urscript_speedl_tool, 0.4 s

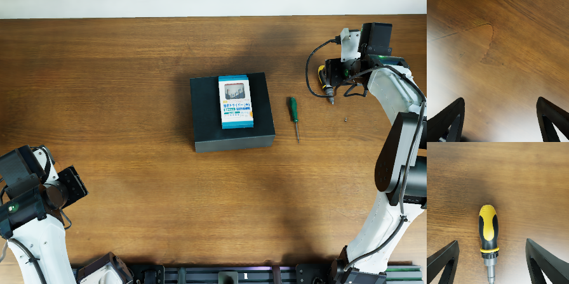R 326 824 500, -6 85 52, 99 1 11, 64. L -334 761 167, -21 92 34, 85 0 53, 69. Camera 903, 0 94 34, 100 0 0

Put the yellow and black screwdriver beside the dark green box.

speedl(in_tool([-0.009, -0.008, 0.065, 0.07, 0.03, -0.14]), a=5) # right
rq_move(95) # right
speedl(in_tool([0.000, 0.000, 0.000, 0.00, 0.00, 0.00]), a=5) # left
rq_move(83) # left
